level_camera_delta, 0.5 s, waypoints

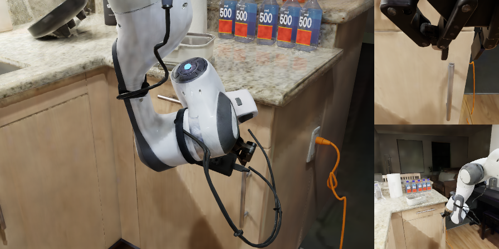R 120 489 825, 34 81 48, 82 0 -58, 38. Camera 328, 0 43 90, 100 0 0

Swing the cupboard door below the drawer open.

R527575538500501500499
